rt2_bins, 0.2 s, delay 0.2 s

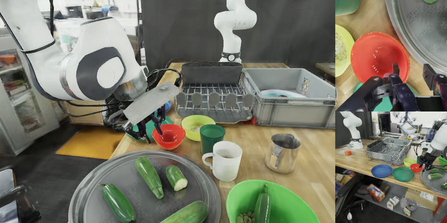R 554 62 71, 30 -3 -95, -95 6 -30, 40. Camera 291 -353 408, 54 70 -46, 77 -63 -5

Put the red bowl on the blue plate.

0 127 128 127 128 128 128 139
